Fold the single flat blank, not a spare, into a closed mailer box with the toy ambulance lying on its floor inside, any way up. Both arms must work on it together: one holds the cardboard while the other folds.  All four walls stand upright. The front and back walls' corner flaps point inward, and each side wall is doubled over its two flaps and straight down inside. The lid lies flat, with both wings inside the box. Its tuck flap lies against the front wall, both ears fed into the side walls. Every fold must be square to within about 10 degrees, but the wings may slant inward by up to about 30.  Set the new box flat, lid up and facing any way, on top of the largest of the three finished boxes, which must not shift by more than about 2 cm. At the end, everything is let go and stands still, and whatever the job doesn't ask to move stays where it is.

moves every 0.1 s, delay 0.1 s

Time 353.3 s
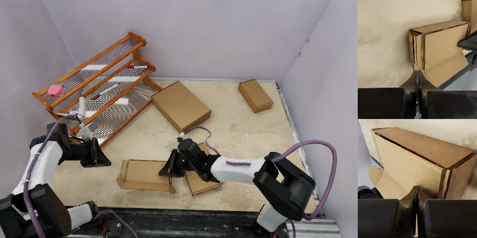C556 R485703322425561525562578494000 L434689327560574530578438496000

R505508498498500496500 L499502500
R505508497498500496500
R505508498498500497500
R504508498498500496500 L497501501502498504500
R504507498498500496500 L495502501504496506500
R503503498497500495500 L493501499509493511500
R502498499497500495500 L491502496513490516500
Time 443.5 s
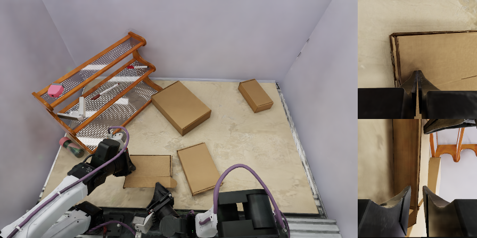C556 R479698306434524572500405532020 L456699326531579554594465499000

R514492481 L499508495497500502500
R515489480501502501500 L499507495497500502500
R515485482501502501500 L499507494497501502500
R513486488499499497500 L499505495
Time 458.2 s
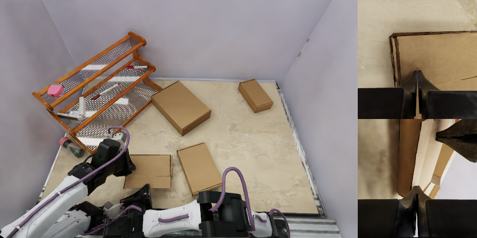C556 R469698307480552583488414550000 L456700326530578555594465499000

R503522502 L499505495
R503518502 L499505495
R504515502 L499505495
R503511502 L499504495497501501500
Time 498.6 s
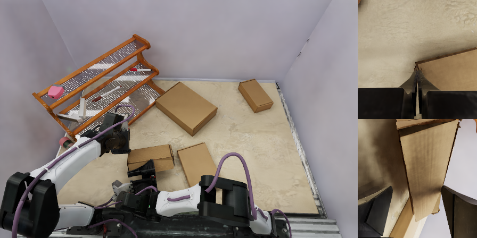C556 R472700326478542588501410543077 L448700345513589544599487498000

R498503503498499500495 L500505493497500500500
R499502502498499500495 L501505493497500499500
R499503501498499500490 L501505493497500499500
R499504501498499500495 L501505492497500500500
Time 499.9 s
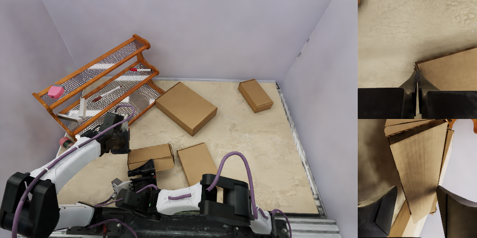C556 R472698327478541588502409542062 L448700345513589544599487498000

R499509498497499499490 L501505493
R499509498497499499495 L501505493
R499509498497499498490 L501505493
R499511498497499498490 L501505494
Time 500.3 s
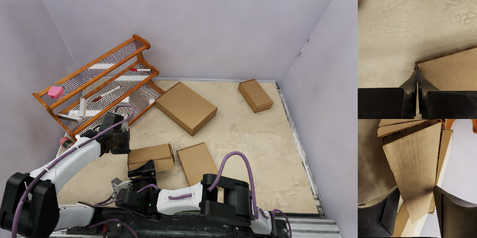C556 R472698327478541589502409542053 L448700345513589544599487498000

R499511498497499498495 L501505494
R499512497497498498493 L501505494
R499512497497498498495 L501505494
R499512498497498498495 L501505494
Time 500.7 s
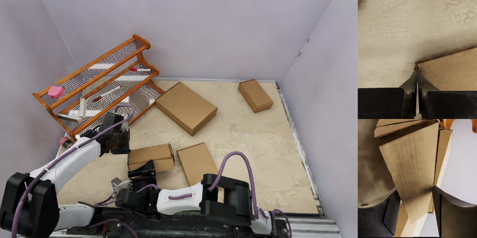C556 R472697328478540589502409542049 L448700345513589544599486498000

R499512498497499498505 L501505494
R499511498497499498500 L501505494
R499511498497498498500 L501505494
R499511498497498498500 L501505494
R499511497497498498500 L501505494
R499511498497499498500 L501505494
R499511498497499498500 L501505493
R499511498497499498500 L502503494497499500500
R499511498497498498500 L503501493496499500500
R499511498497498498500 L506494494496499500500
R499511498497499498500 L508487495495499501500
R499511498497499498500 L509474495496499500500
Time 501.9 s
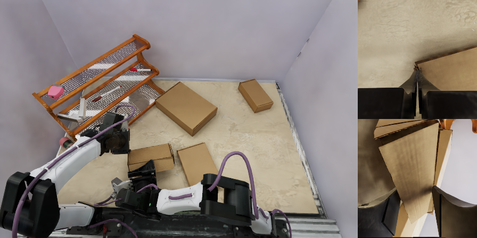C556 R472697328478540589502409542049 L448700345513589543599487499000

R499511497497499499500 L509463497498500500500
R499511498497499499500 L505453500
R499511498497499499500 L502445507506500497500
R499511497497499499500 L492446506511500495500
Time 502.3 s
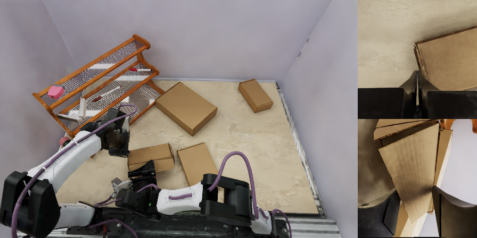C556 R472698328478541589502409542049 L447694338508595529600492499000

R499511498497499498500 L482451502513501495500
R499511498497499498500 L480460501514501495500
R500507498497499498500 L477464500514502495500
R501504499497499497500 L476469500513503496500
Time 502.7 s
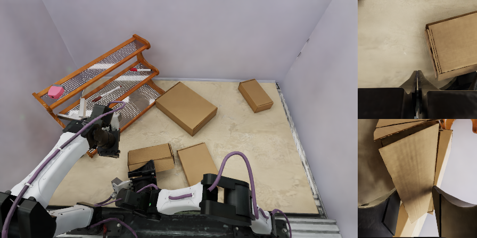C556 R472698328478541589502409542049 L441685333509595529600490500000

R501501499497499497500 L476472501513503496500
R503488501497498497500 L476473502513502497500
R504476503497498497500 L477473504514502498500
R505464504497499497500 L485476510514502498500
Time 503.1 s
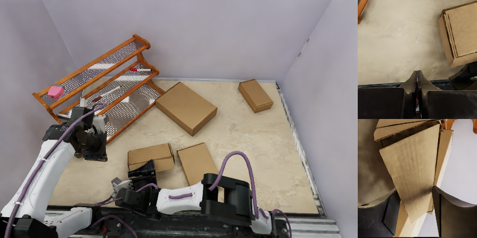C556 R472697328478542588500410544049 L431681327511595529599488502000

R506455504 L492478516515502499500
R505454503 L499480522516502499500
R505449502505502501500 L501481525516501499500
R503447502507503503505 L501481526516500499500
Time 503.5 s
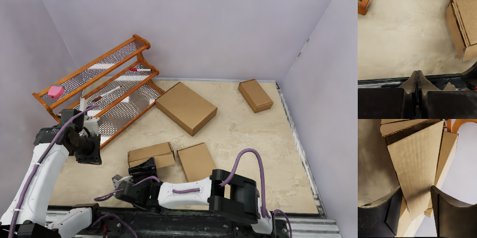C556 R473695329477551583494414551044 L428680324512595528599487501000

R502446504508503505500 L500481526516500500500
R501446505508503505500 L500481526516500500500
R501448505508503505500 L500481526516500500500
R501450504509504505500 L500483525514500500500
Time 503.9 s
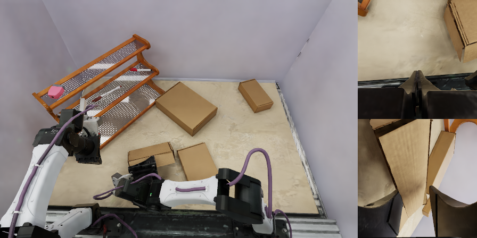C556 R473691329477552582494415552040 L428680325512595529599487501000

R501451504509504505500 L499488522511500500500
R501452503509504506500 L499494516507500500500
R501451504509504506500 L499498510504499500500
R501451504509504507500 L499500505
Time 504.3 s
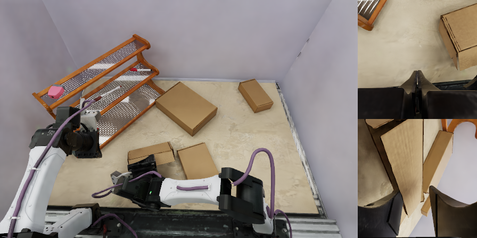C556 R473689330477553582494415553040 L428676329513591539599486499000

R500453504509504507500 L499501502
R501456503509504506500
R501458502509504505500 L500502499
R501459502509504505500 L500502498
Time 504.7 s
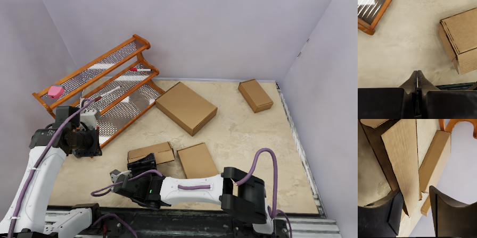C556 R473686330477552582495415553040 L428675331513590542599486498000

R501460502509504506500 L500502498
R501462502509504505500 L500502498
R504470503509504504500 L500502498
R505482503508504501500 L500502498
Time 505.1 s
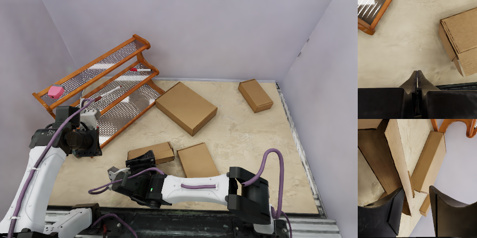C556 R473679331475549583499414551040 L428675331513590542599486498000

R505495501506503499500 L500502498
R503502500504502498500 L500501498
R501504499 L500501498
R501507500 L500501498
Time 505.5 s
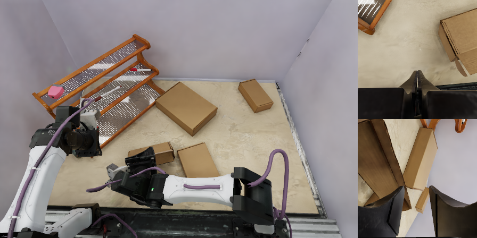C556 R473674331476544587501411546040 L428675331513590542599486499000

R501508500 L500501498
R501509500 L500501498
R501510500 L500501498
R501509500 L500501498
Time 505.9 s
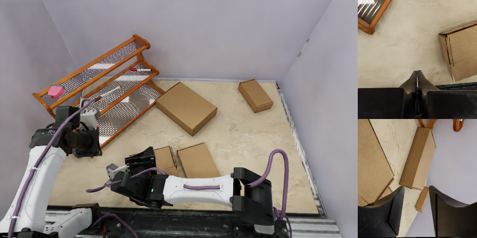C556 R474674331477543587502410544040 L428675331513590541599486499000

R500507500
R499506500
R499505500
R499505500
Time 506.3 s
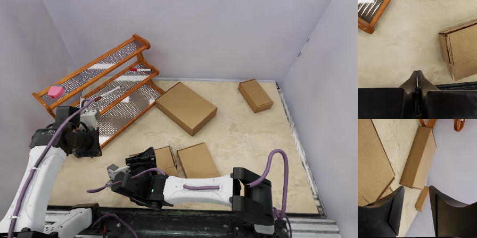C556 R474675331477543587501410544040 L428675331513590541599486499000

R499504500
R499502500
hold
hold
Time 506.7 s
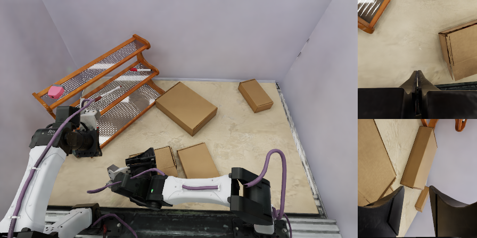C556 R474676331477543587500411545040 L428675331513590541599486499000

hold
R500504495498497499505 L503504500501495501514
R500507491498494498500 L505507500502489502507
R503516480497488495500 L515514498503482504514
R505520470496482493505 L523517498506477506506
R506517464496481494500 L529519498508476507519
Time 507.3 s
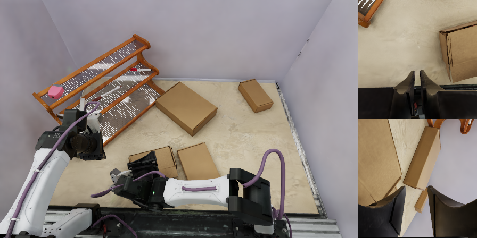C556 R475682329477547585492412547036 L432679328508592539599488506012

R504508464496482498500 L530520499509474506512
R498494476498487503505 L517512504508477504509
R496496481498492505500 L514511507508480504500
R496499484499496506500 L512511508508484504500
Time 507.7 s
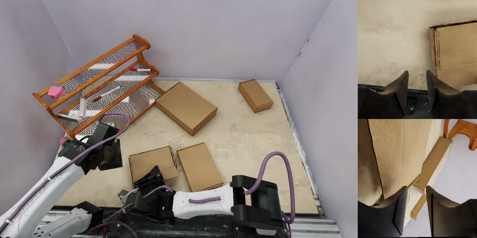C556 R478691319469554578476416548030 L443685324498591542598494519027

R497499486499498506505 L511512506506489504500
R498501486499498505500 L513513504505494504500
R498500489500500505500 L509510506506494503500
R499501491500501505505 L509510506505496503500
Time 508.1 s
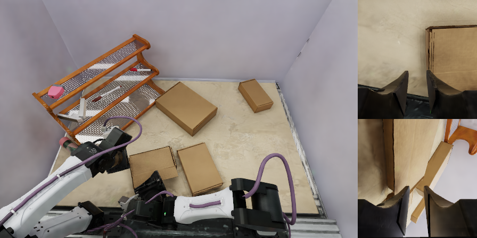C556 R478693315466554577475416548024 L447689324492589544597497526028

R500502492500501505500 L509509504504497503500
R501501495500501504500 L506507505504497503500
R501501497500501503505 L505507504504498503500
R500499499500502503500 L504507503504498503500
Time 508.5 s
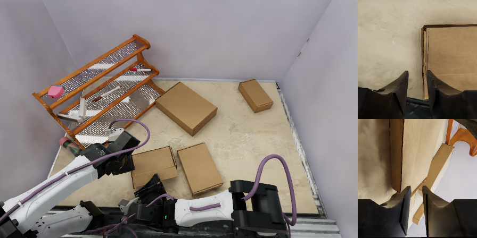C556 R478694313464554576476416548019 L450692323490589545596498526028

R500498499500502503500 L504507503503499503500
R500498498500502503505 L503505503503499503500
R500498499 L501504504503499502500
R500498499 L499503503503499502500
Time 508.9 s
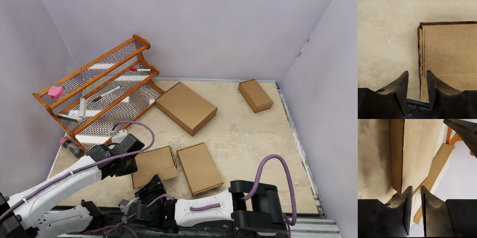C556 R478694313464554576477416548013 L452694323489589545597499526028

R500498499501501501505 L498502503503499502500
R500498500 L498501503502499502500
R500498500 L498500504503499502500
R500498501501500500505 L498500504502499502500
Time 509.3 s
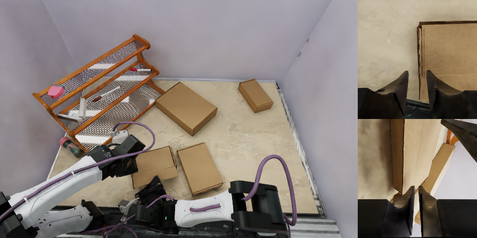C556 R478694313464553576478415549008 L453694323488589545597499526028

L498500504502499502500
L499501503
R500499500500500500505 L499500502
hold
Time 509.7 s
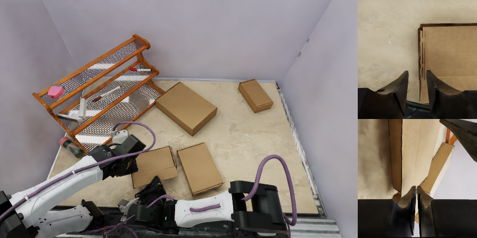C556 R478693313464553577478415548004 L452694323487588546596500527028

hold
R500500500500500500505
hold
hold
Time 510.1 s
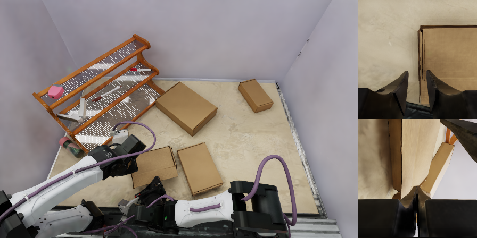C556 R478693313464553577479415548000 L452694324486587547596500527028

R500502500
R499503500
R499508500
R499513500
R500517500
R501520499
R501519500
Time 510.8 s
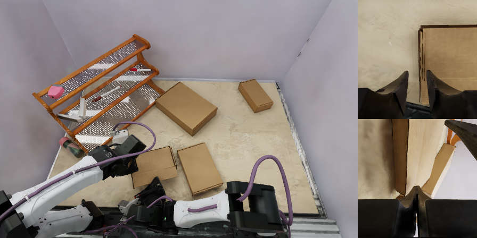C556 R477696313464553577479415548000 L452694324486587547596501527028

R501517500
R500513500
R500511501
R500511501
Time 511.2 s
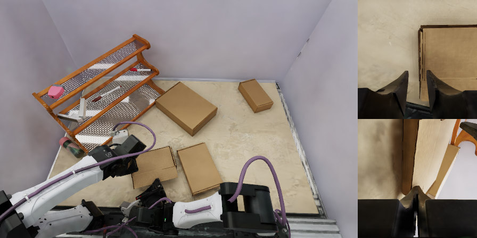C556 R477700313464553577478415548000 L452694324486587547596501527028

R501512502
R502511502
R502510502
R502509503
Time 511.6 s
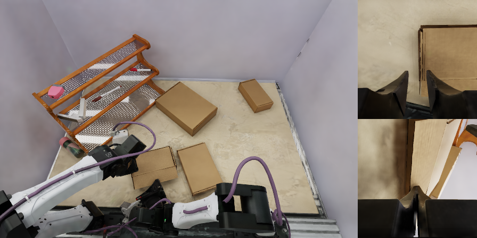C556 R477703313463552577479415548000 L452694324486587547596501527028

R502507503
R503507503
R503505503
R503505503
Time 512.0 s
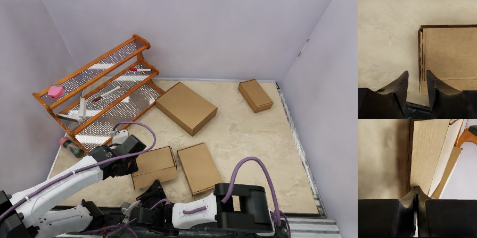C556 R477704313463552577480415548000 L452694324486587547596501527028

R503505503
R503505503
R503504502
R502503501
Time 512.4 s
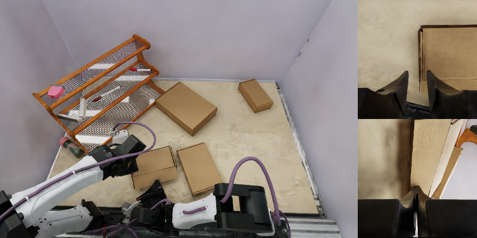C556 R477704313463552577479415548000 L452694324486587547596501527028

hold
hold
hold
hold
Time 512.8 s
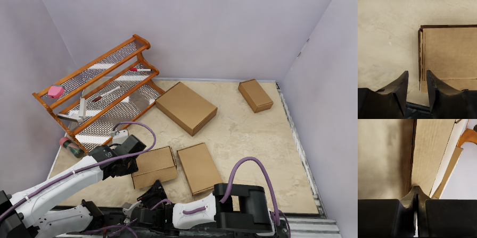C556 R478705313464552577478415548000 L452694324486587547596501527028

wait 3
R498502500
R497503501
R496507504
R495509507
R494510509
R493508509
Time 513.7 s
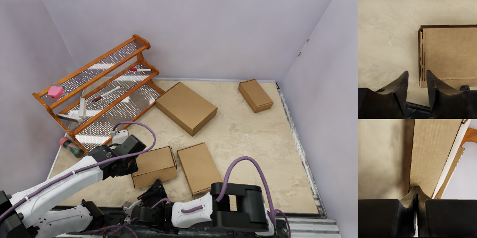C556 R478707315465552578478415547000 L452694324486587547596500527028

R493505506
R492503505499497502500
R492502505499497502500
R493503506
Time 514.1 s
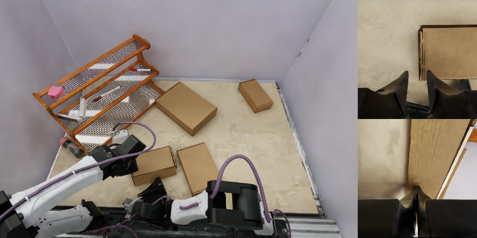C556 R477709317465552578478415547000 L452694323486587547596500527028

R494504505
R495504505
R496504504499499500500
R496503503
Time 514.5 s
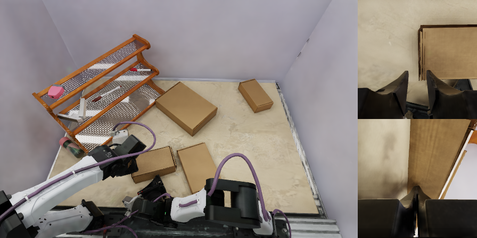C556 R477710320464552578478415547000 L452694323487587547596500527028

R496502501
R495500500
R495499499
R495499499
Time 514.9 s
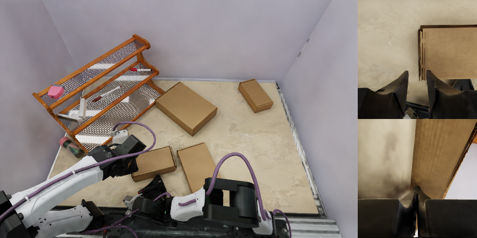C556 R477711320465552578478415547000 L452694323487587547596500527028

R495499499
R495499499
R496498499
R496498500
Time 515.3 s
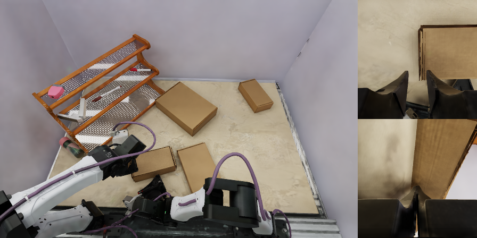C556 R477711320464553577477415548000 L452694323486587547596500527028

R497498500
R497497500
R497497500
R497498500
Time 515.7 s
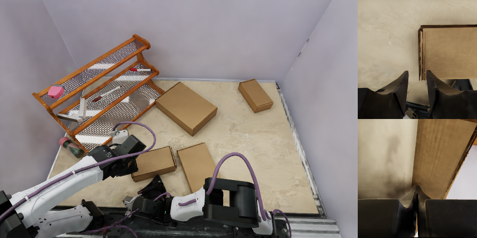C556 R476711320464553577477415548000 L452694323486587547596500527028

R498498500
hold
hold
hold
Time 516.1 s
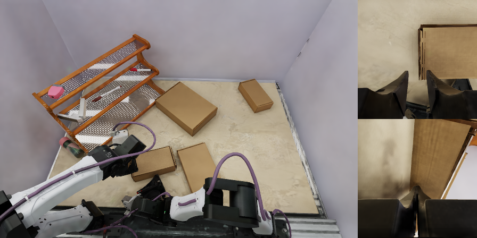C556 R475710320463553577478415548000 L452694323487587547596500527028

R503499497 L501500505500502498500
R505498493 L502500510499503496500
R508495486 L500500519499504492495
R511492480501501500500 L498499529499504489495
R511487479502501501515 L497499535499504488490
R511481483503502503515 L498499536500505488490
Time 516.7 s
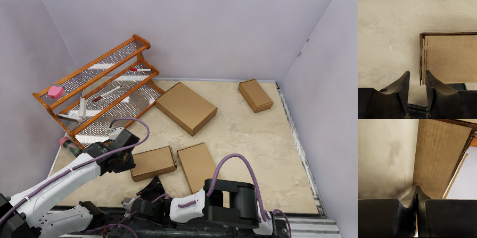C556 R475711317462553576477415548001 L450695327491590544596495529023

R512480492504503503513 L504498530501506491490
R513477499505505505520 L506494526503506492492
R512476500506505505519 L507490524504504494494
R512476500506504506531 L506490521504503495495
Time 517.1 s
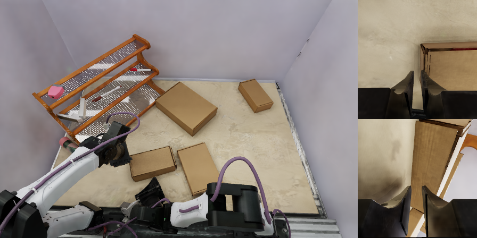C556 R475708315461551577479414546025 L447697332498592539595490528009

R509474499506503507519 L505491519504502497495
R508475499506503507514 L505492515504502498500
R507475499506503506520 L505492515505501498500
R507477499506502506519 L505491515505501498500
